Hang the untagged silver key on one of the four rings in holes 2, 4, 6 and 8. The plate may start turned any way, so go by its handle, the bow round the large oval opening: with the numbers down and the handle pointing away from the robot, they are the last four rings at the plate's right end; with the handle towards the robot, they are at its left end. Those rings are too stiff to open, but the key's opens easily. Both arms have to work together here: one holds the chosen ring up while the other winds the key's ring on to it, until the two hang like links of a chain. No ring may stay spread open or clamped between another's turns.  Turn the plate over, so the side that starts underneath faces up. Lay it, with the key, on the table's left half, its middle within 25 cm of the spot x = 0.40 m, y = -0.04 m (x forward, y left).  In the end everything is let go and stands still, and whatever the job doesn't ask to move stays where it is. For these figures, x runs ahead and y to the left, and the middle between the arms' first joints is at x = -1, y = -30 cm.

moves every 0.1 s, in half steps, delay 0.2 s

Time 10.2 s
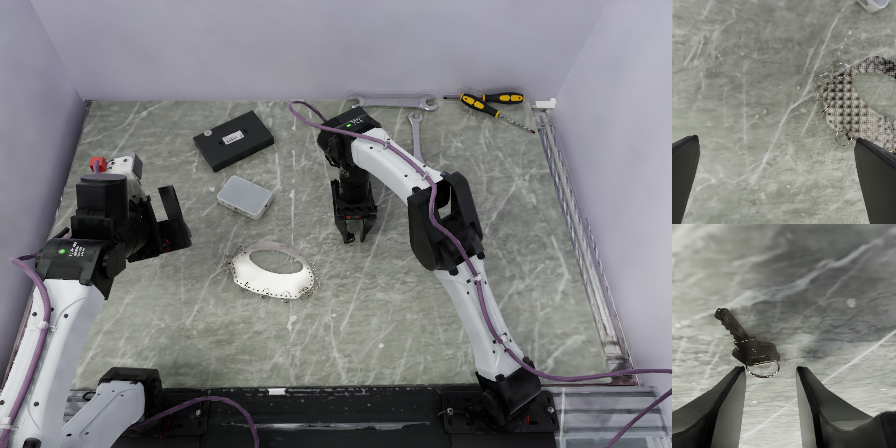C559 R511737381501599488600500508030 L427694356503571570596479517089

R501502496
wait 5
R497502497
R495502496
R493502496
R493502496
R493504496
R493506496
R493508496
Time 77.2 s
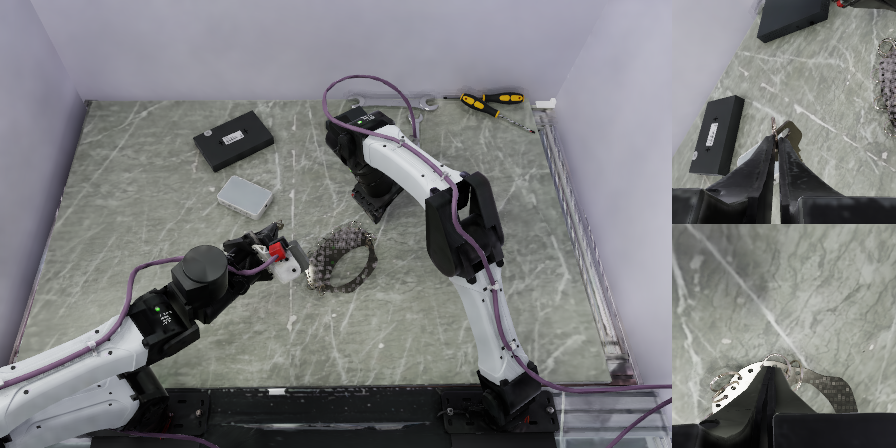C559 R525729388538592511560485421000 L477687357559517579554564446003

R512502496501504479500
R511500493501502479500
R512496489502502482500
R511492491501500485500
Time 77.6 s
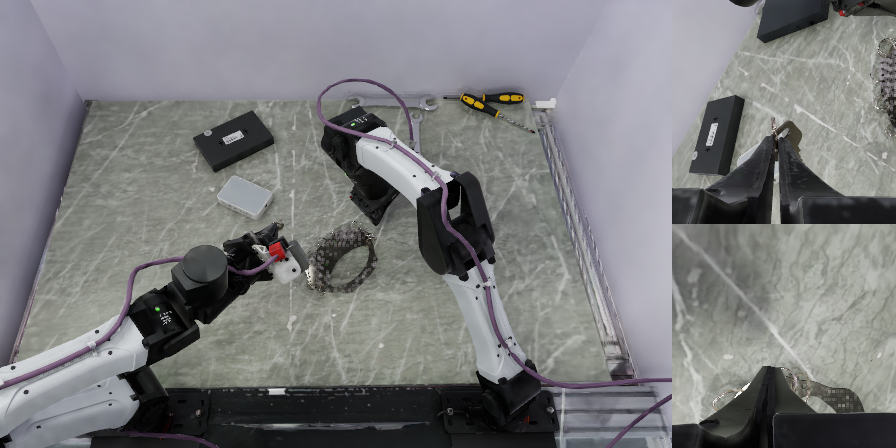C559 R525732388542590510557482420000 L477687357559517579554564446003

R511490493502500488500
R513490494500500487500
R513490494500500487500
R513490494500500487500
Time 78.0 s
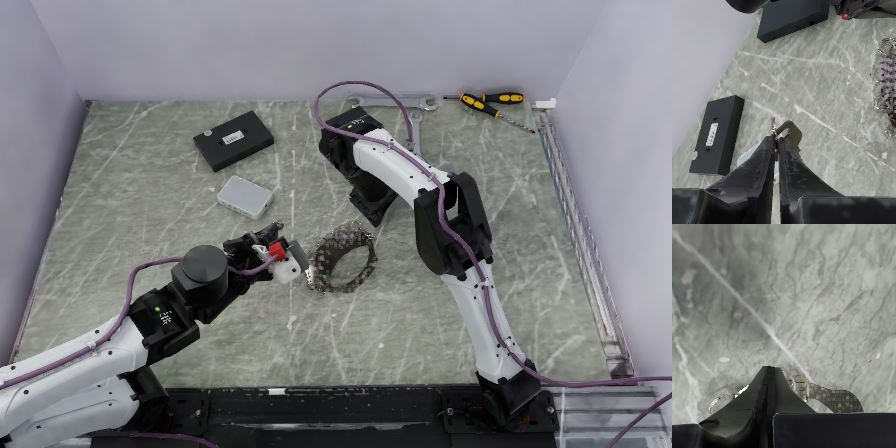C559 R525732388544589510556481419000 L477687357559517579554564446003

R510492495501498490500
R506494496501498492500
R503498497
hold
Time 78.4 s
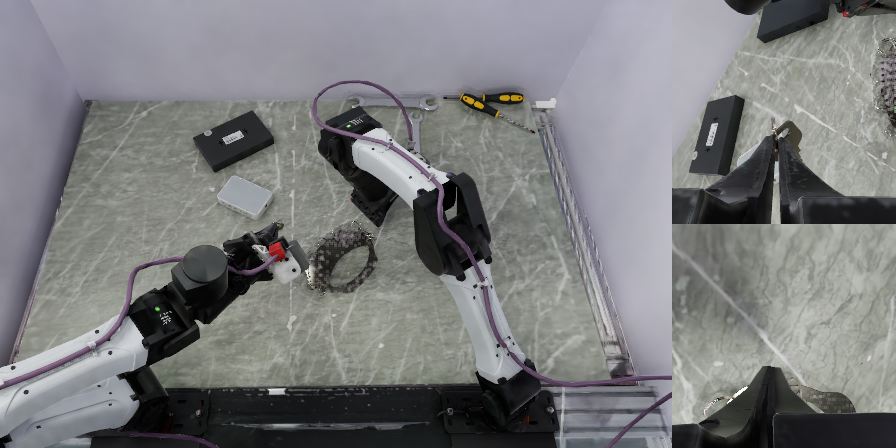C559 R526731388548587510555479419000 L477687357559517579554564446003

hold
hold
hold
hold
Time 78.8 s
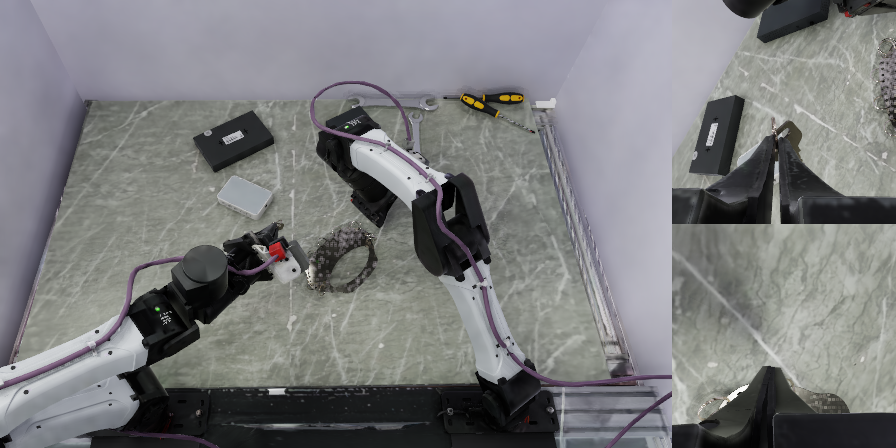C559 R527731387549586510555478419000 L477687357559517579554564446003

R497496501499486504518
R497492501496472507518
R496488499495458509517
R496482499494448511500
R491466503497444514500
R485460508501442517500
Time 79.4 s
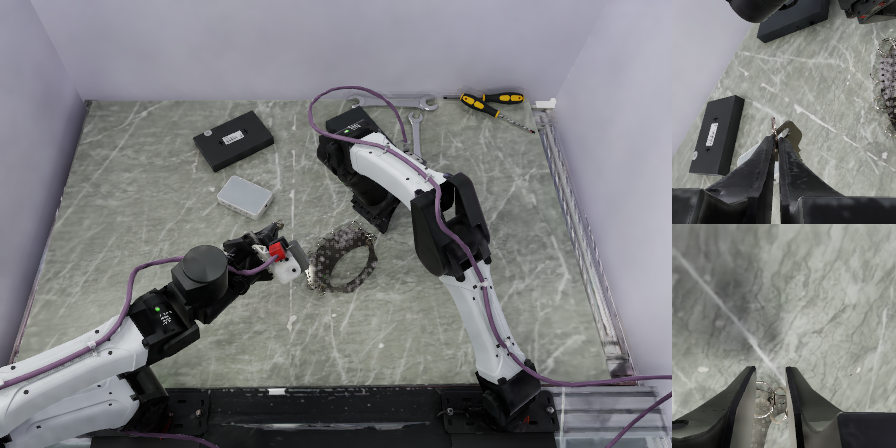C559 R528733386549586511562474426018 L477687357559517579554564446003

R483464507500442519500
R482472502496440518500
R478476501496440520500
R477478501496440520500
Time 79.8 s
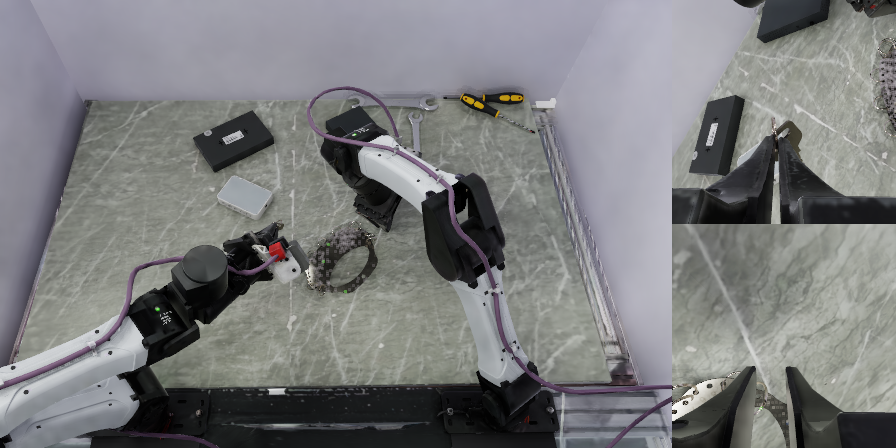C559 R528730386543588519579474444018 L477687357559517579554564446003

R477478501496440520500
R476476502497440522500
R476476502497440522500
R477478501497440522500
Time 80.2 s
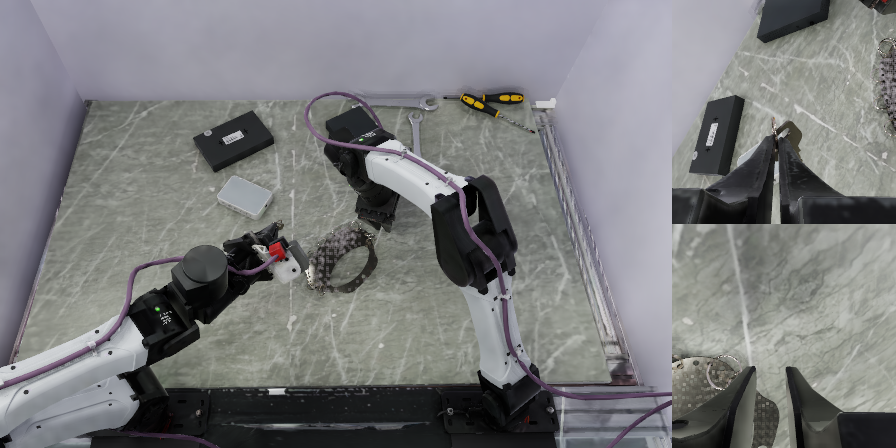C559 R528730385534591524591475467018 L477687357559517579554564446003

R477478501497440522500
R476478502497440522500
R476480502497438522500
R476480502499438523500
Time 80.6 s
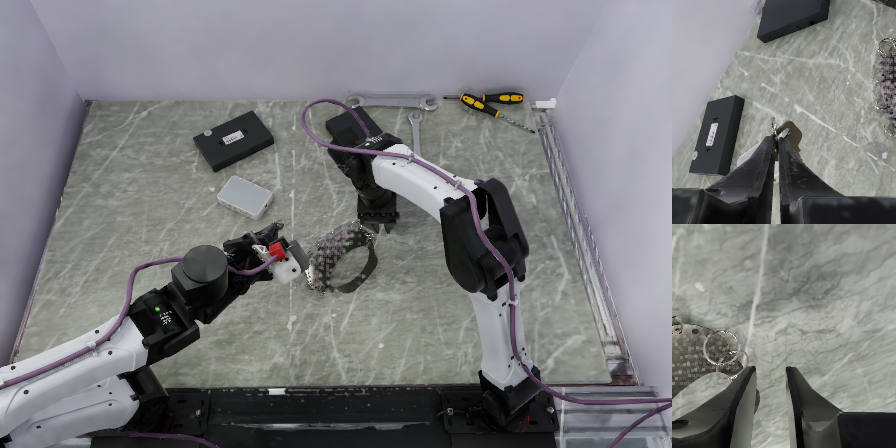C559 R526729383524594526597478492018 L477687357559517579554564446003

R478480501499440523500
R478480501499440523500
R480478504498440525500
R480480504498440525500
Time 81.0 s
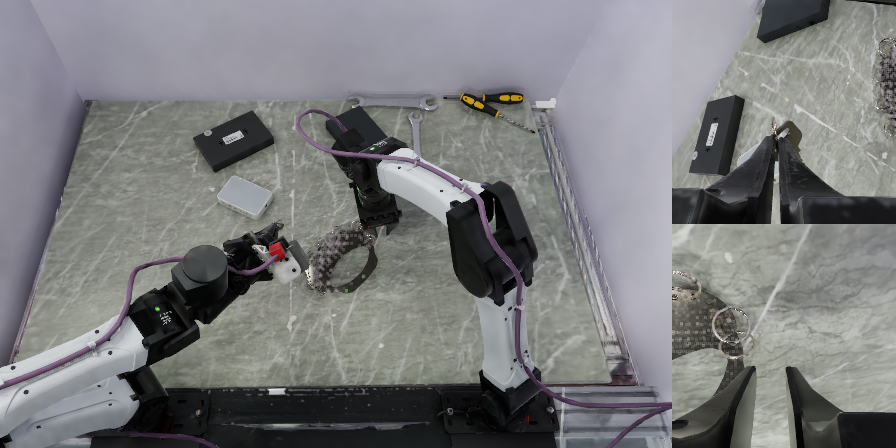C559 R525729381513596526597482519018 L477687357559517579554564446003

R478482501498440525500
R478482501498440525500
R477482501500440525500
R477480501500440525500
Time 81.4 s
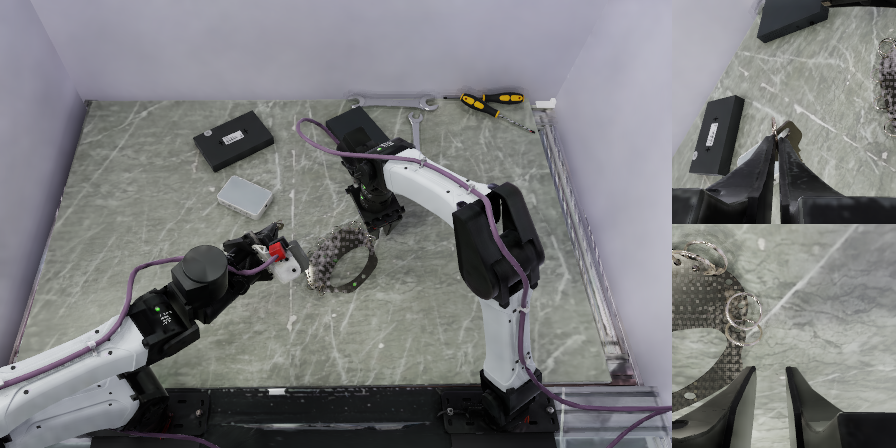C559 R524729380502597522590488542018 L477687357559517579554564446003

R478480501501446523500
R478480501502452524500
R480480502503462522500
R482480502504470520500
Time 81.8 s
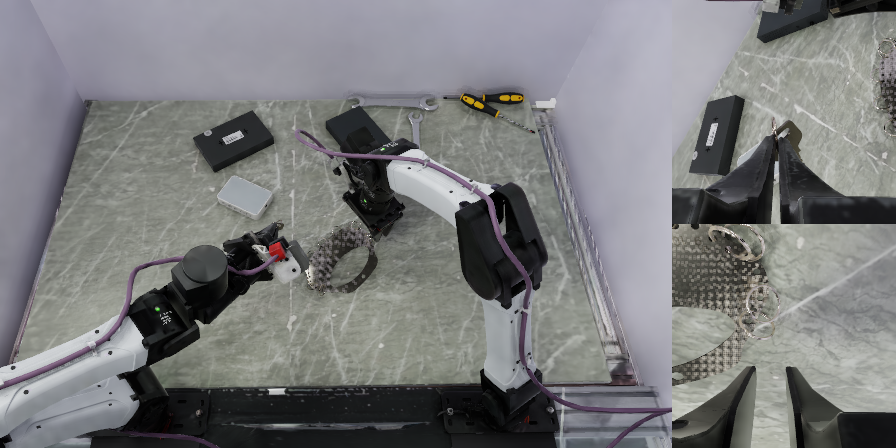C559 R523729379494598517578494563018 L477687357559517579554564446003

R484478505506478519500
R483478507506486519500
R485478508506490519500
R485478506506492519500
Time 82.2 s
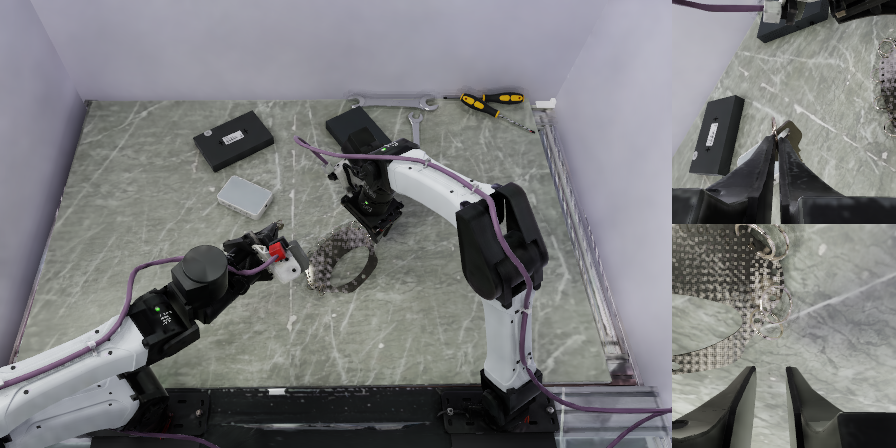C559 R522729379490598515570497571018 L477687357559517579554564446003

R485478508507494517500
R487480508506494515500
R487486508504496512500
R492496504502498507500
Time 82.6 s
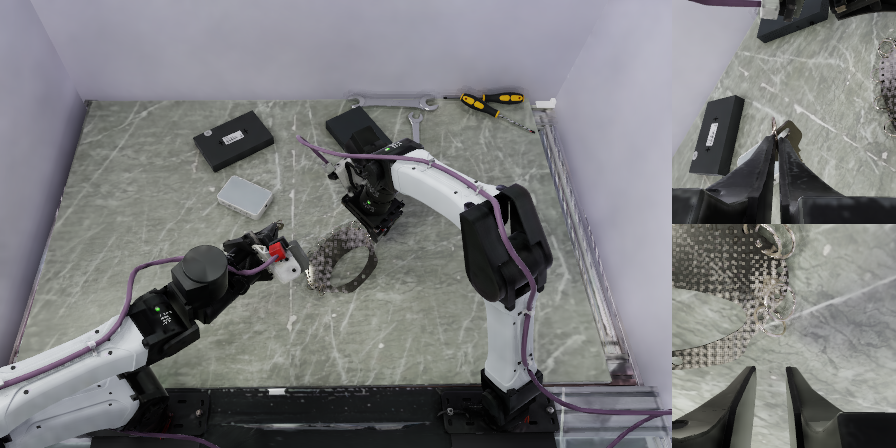C559 R522728379486598515568499573018 L477687357559517579554564446003

R496504501
R501504498
hold
hold
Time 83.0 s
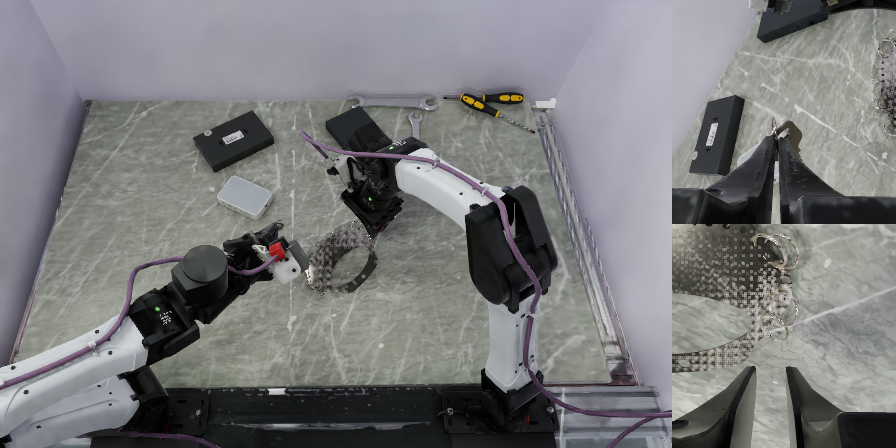C559 R520726380481597517567501574018 L477687357559517579554564446003

hold
R498504499502492488500 L477490494496498492498
R496504499504484476500 L455480489491496484498
R494508500507476467500 L436472483486494478498
R491510501507470460500 L436478476480496477498
R491516503506468456500 L446494473475500479498
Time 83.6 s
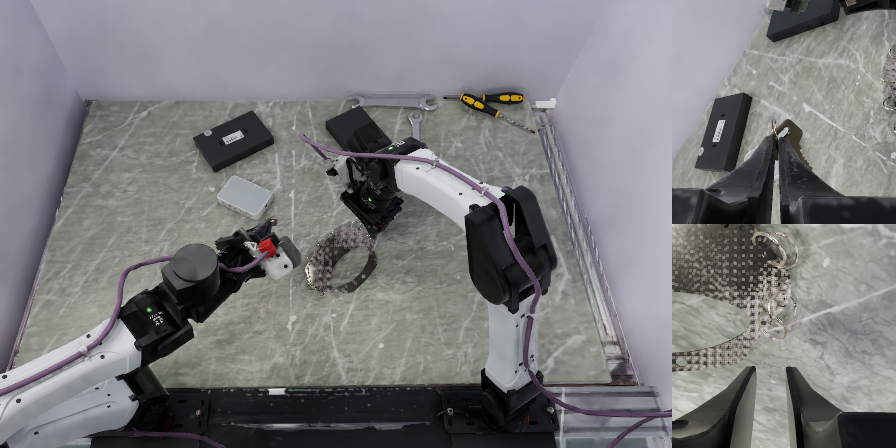C559 R520726380483597517565498576018 L473683357557513581559562448003

R499520504505468453500 L454502474473502480498
R505522504508470452500 L460498474475504481498
R507520504507470454500 L469490473477506480498
R507514504506478462500 L485488476482508484498
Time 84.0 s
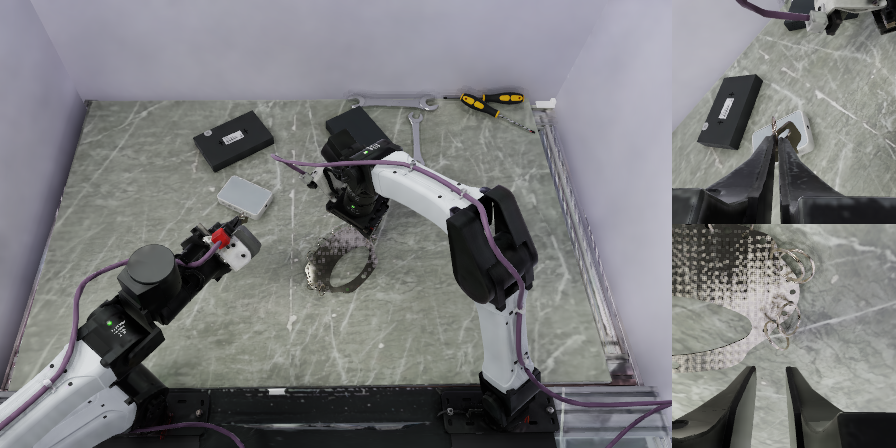C559 R517727379495598520552486584018 L461680356554511584569552449003

R506514506506478462500 L491488478484508486498
R506514508508478465500 L494490479485508487498
R506514506508480465500 L491492482487506489498
R504516506506478464500 L489486482489504490498
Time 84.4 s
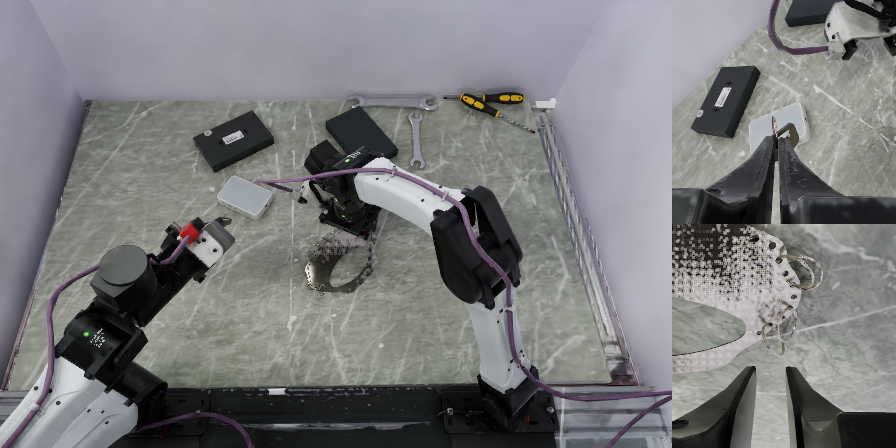C559 R517729379506597523539477589018 L456677354554511583573544447003

R504518506506478462500 L493484483491506490498
R504516508506478464500 L495484484491506490498
R504518506508478465500 L498488487492506491498
R504516506507480467500 L501488485492506493498
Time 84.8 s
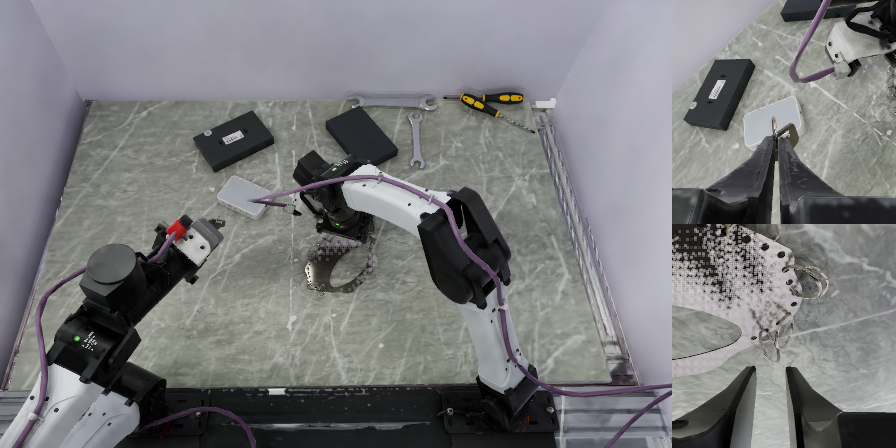C559 R517731380515595526527470591018 L453677353554511583575539446003

R504512508508484471500 L506490487494506494498
R506514506505486472500 L506488487496504494498
R507512504503490478500 L506488489497504495498
R507510504504494482500 L506488489497504497498
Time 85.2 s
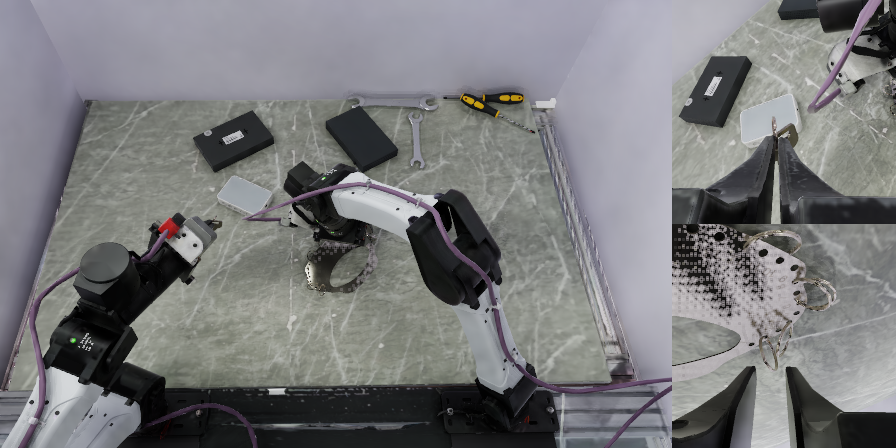C559 R517733380522593530516466593018 L452676352555512583575537445003

R505508504503496486500 L503490492
R503508503503496486500 L504494495
R502508501503496486500
R502508501502496488500 L501506498
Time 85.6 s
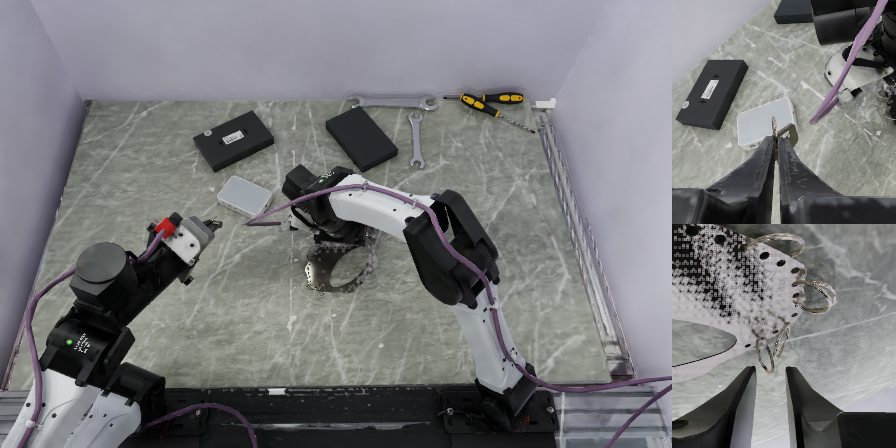C559 R517733380524592531513465593018 L453675351556511582575535444003

R502508501501498490500
R499502502501498492500
R501496504
R499494502
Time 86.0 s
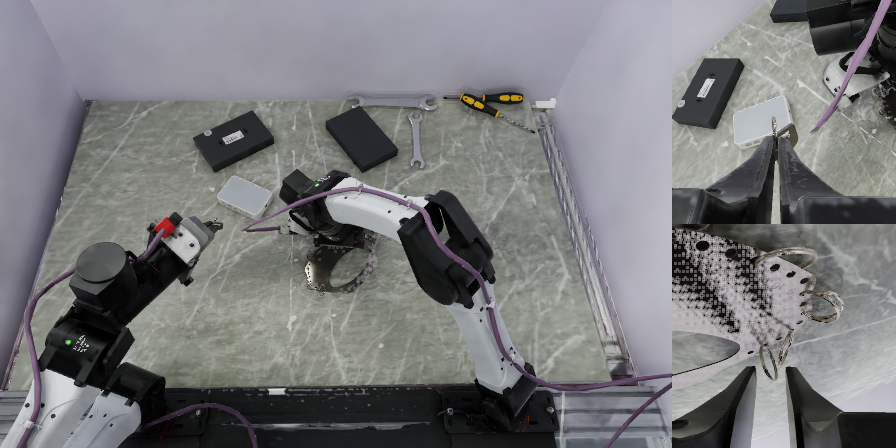C559 R518735380527591532510464593018 L453675351557512581575534443003

R503496499
R503500497
hold
hold
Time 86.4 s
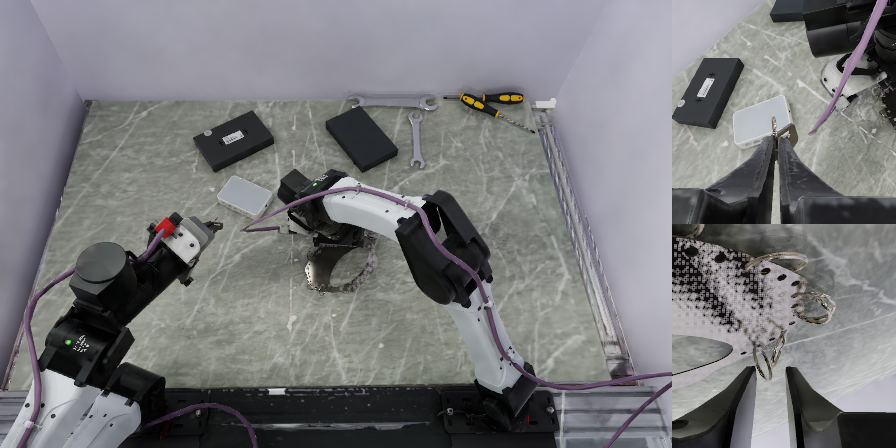C559 R517734381529590533510463592018 L453675351557512581575534443003

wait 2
R499502497492492499500
R499502496483482494500
R498504493475476492500
R499506491470472490500
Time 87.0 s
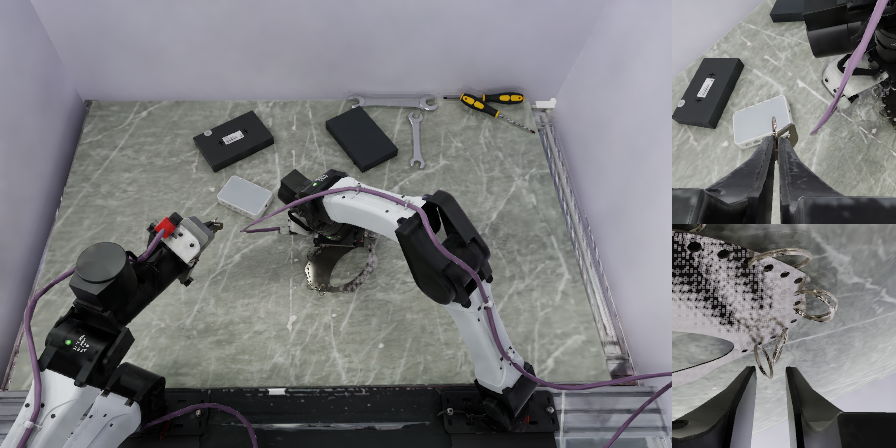C559 R518734381529590533508464593018 L453675351557512581575534443003

R501510485466470489500
R506512483464468488500
R506510483466472489500
R505510485470476490500
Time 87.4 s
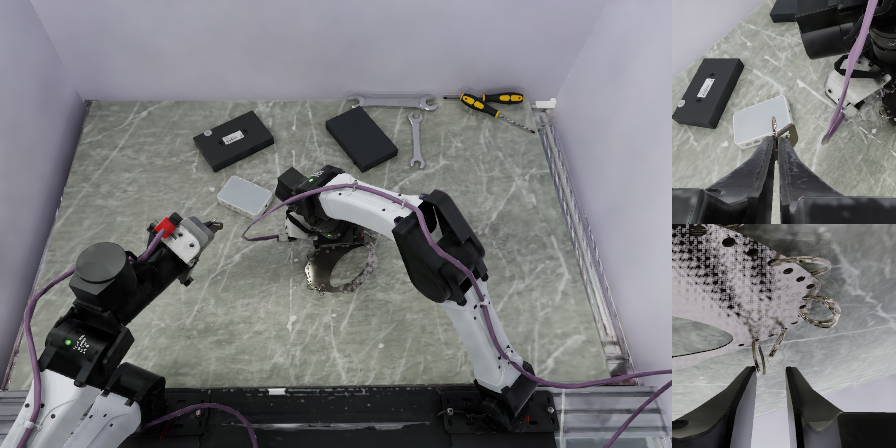C559 R517734381530591527494473596018 L453675351557512581575534443003

R506508487475482494500
R506508487479488495500
R506508487484492499500
R505508491487496500500
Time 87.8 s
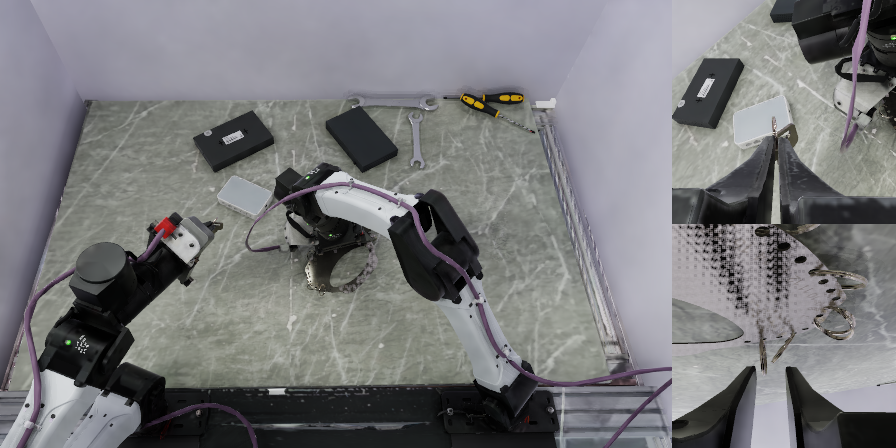C559 R517734380533592521481484597018 L453675351557512581575534443003

R505508491491500501500
R505508491491502501500
R505508491491502501500
R504508493494502500500
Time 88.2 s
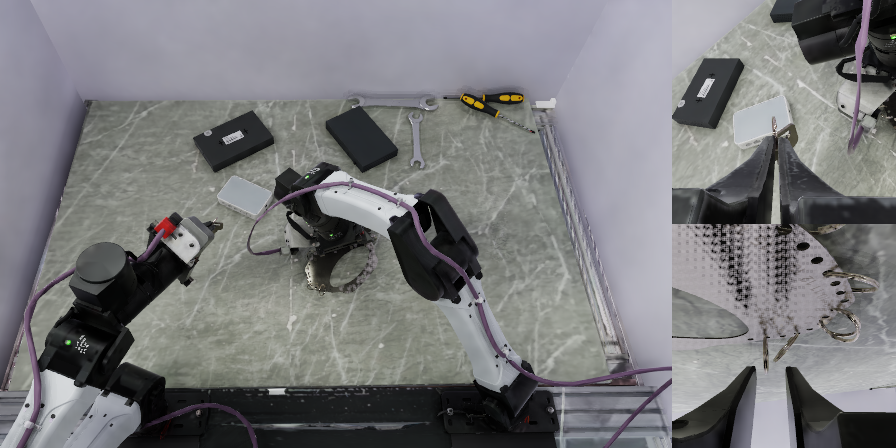C559 R517734379533592520478487597018 L453675351557512581575534443003

R502506494
R503504499
hold
hold
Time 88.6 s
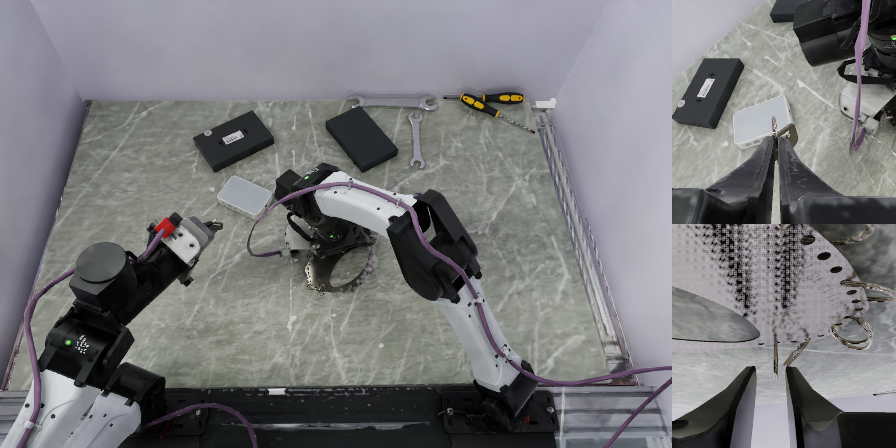C559 R517735378533593517478490597018 L453675351557512581575534443003

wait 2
R503500503500500500492
R503498505500500500492
R503498505500500500493
R503498505
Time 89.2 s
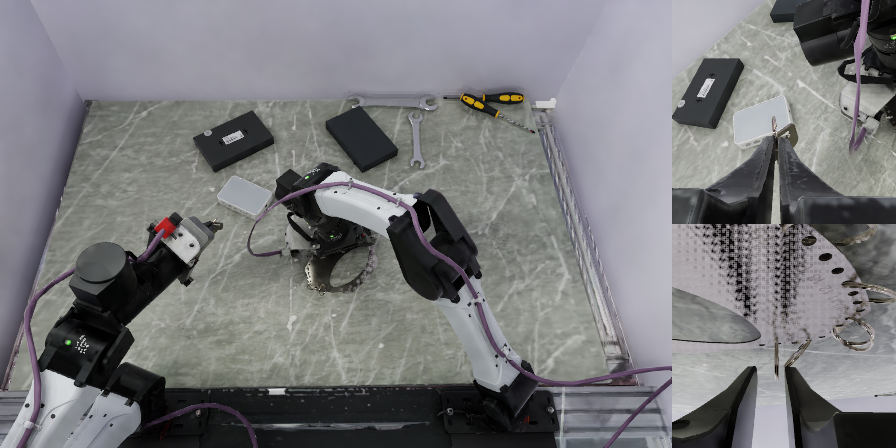C559 R517735378533593516478490597017 L453675351557512581575534443003

hold
R501498503
R501500503
R501502503
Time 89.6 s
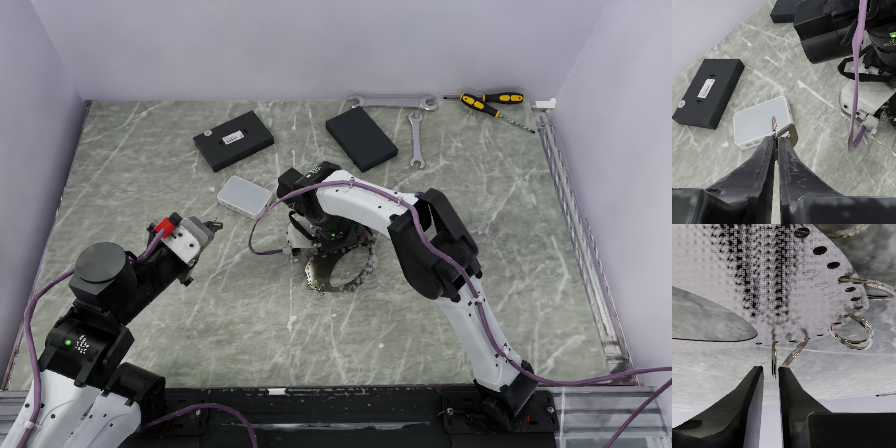C559 R518735379533593516479491597010 L453675351557512582575535443003

R504504501
R504506501
R502506501
R502508501
R500508500
R500508500
R500508500
R500508500
R502508501
R503506499
R503504499
hold
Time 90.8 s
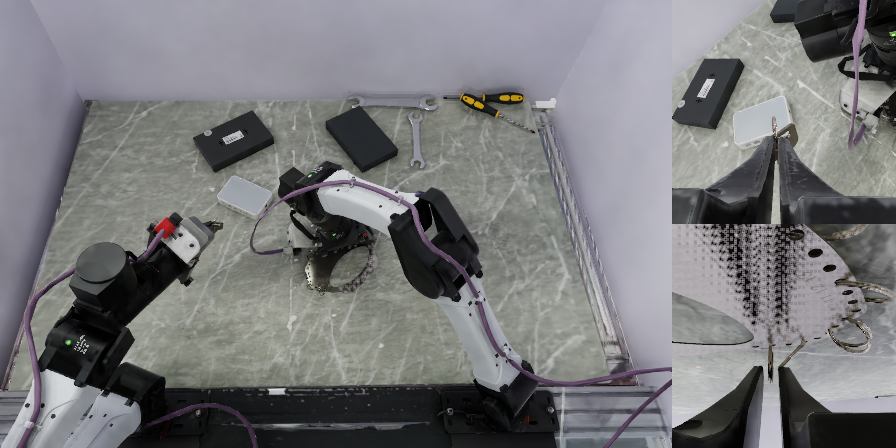C559 R518736379533593516479491597010 L453675351557512581575535443003

hold
hold
hold
hold
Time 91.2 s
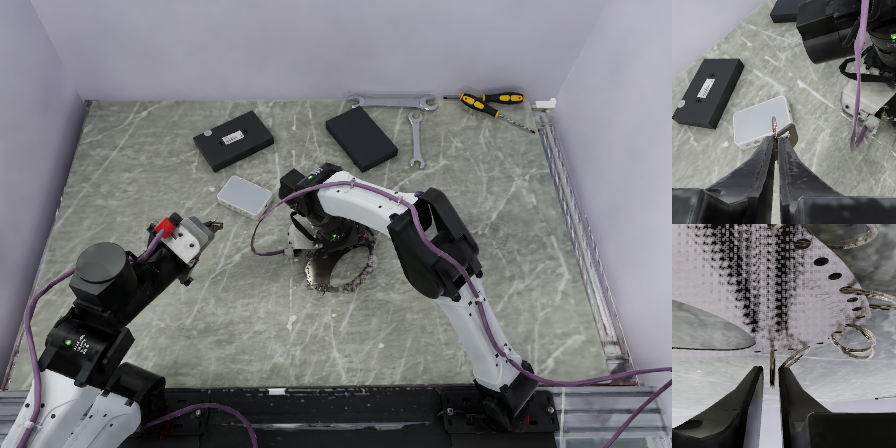C559 R519736379533593516478491597010 L453675351557512581575535443003

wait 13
R500496500500500500491
R500498500500500500491
hold
hold
hold
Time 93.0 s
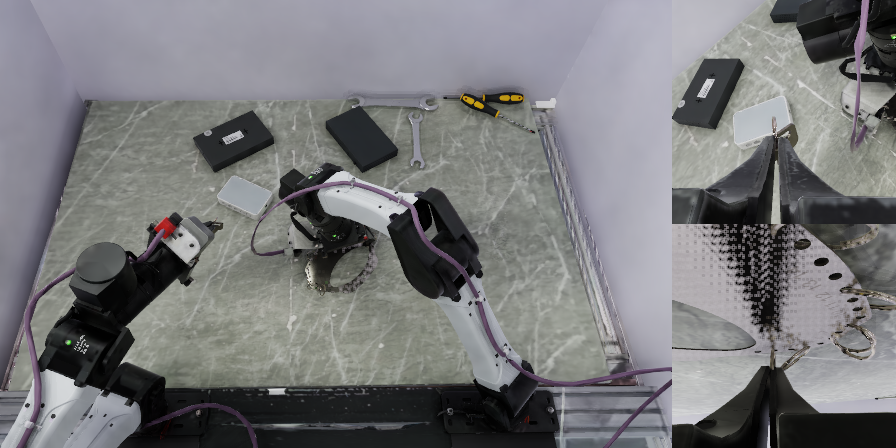C559 R519736379533593516478491597001 L453675351557512581575535443003

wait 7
R498488499500500506500
R498478499499500510500
R496468499497498516500
R492460497497498520500
R491456497497496522500
R489458494497496522500
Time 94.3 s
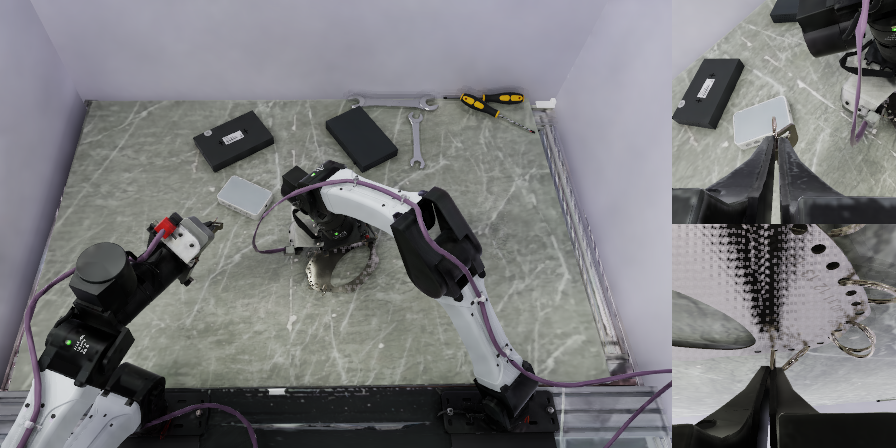C559 R519735379530594515479491597001 L453675351557512581575535443003

R490474492496496518500
R492486493496498511500
R494496494496498507500
R493498496498498506500
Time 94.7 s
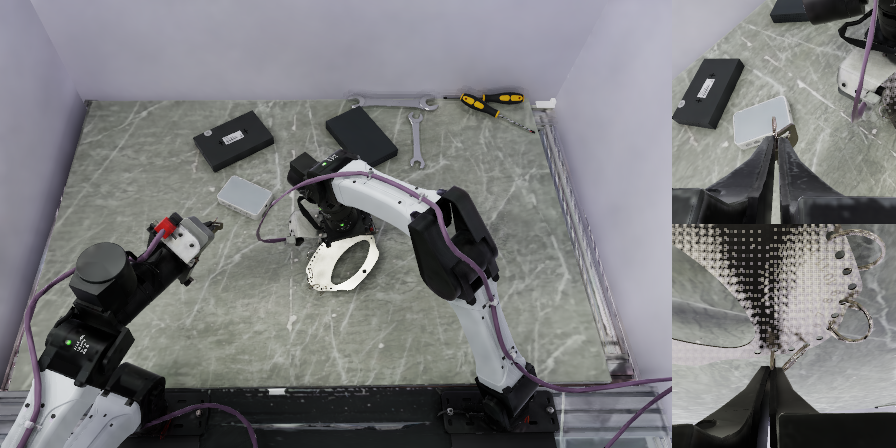C559 R519729379522596515479490597001 L453675351557512581575535443003

R492498497
R492498497
R494498500
R494496500
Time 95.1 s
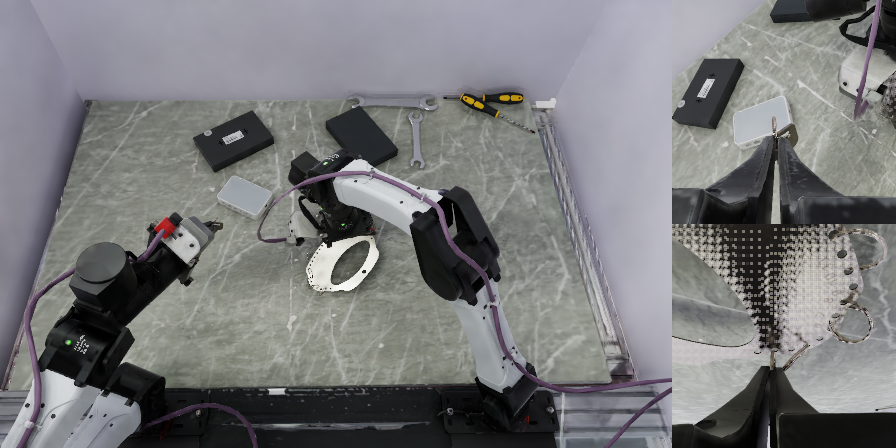C559 R519729379522597514478491597001 L453675351557512581575535443003

R495496503
R494496504
R494498504
R497500503
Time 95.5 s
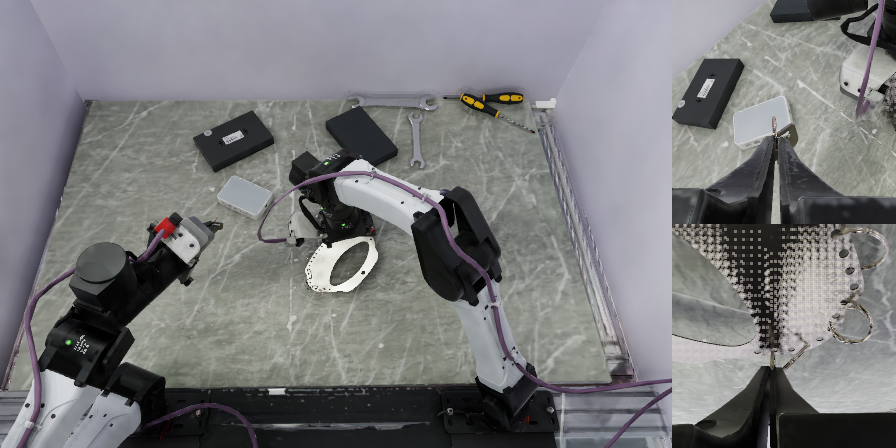C559 R518729378520597514478491597001 L453675351557512581575535443003

hold
hold
hold
hold
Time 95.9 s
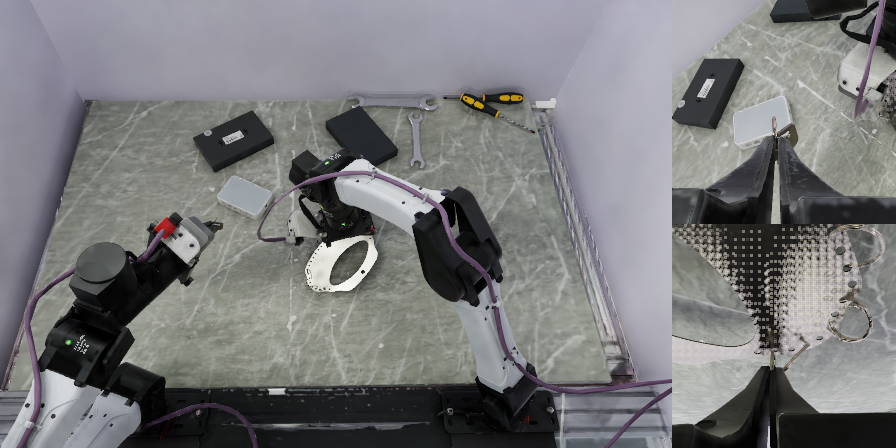C559 R518728379519597514478490597001 L453675351557512581575535443003

hold
R494478498502504507500
R491456495503508516500
R484434490506512525500
R481416487508516532500
R476414483508518532500
R475424479506520532500
R470434475502520530500
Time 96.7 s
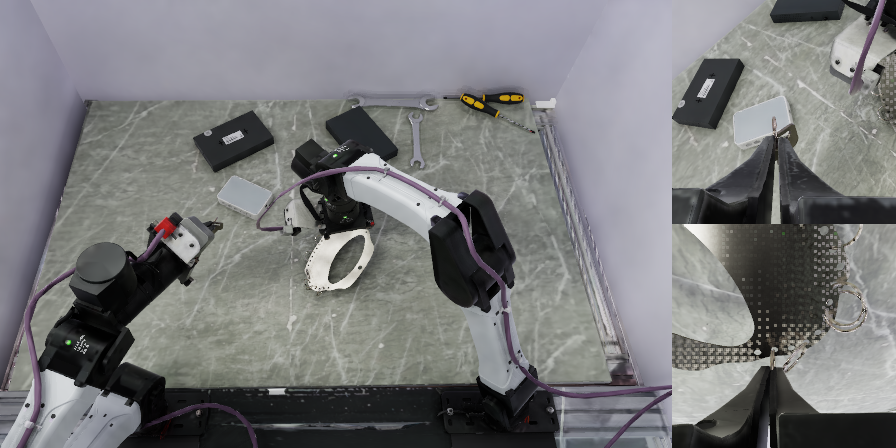C559 R515719378508598518482484597001 L453675351557512581575535443003

R463436473504520531500
R455432472506520534500
R447428469507520534500
R437430466509518537500
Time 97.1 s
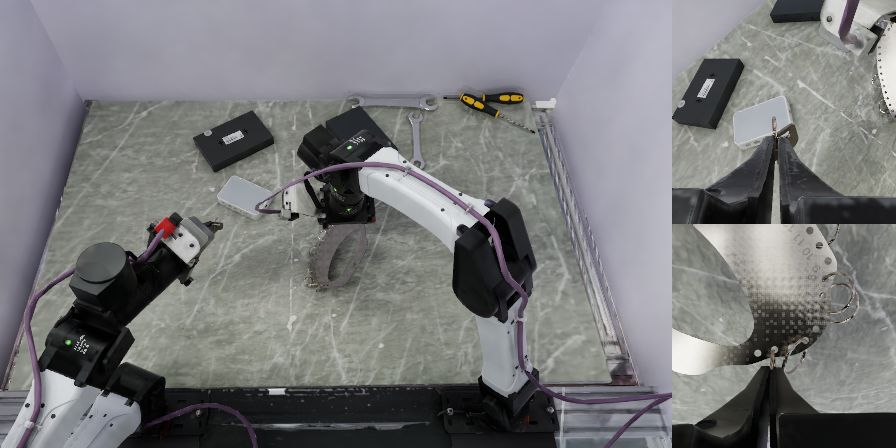C559 R513710375497598520492480598001 L453675351557512581575535443003

R432434464509518537500
R429440466509518537500
R425444466508520539500
R432454475507518534500
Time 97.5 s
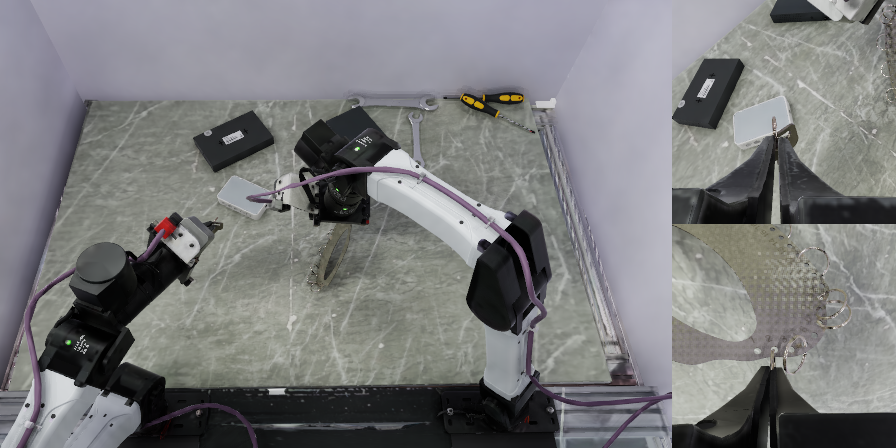C559 R507701369486596524502476597001 L453675351557512581575535443003

R442464483507514530500
R452472492507512523500
R459478497506510519500
R461482495504508518500
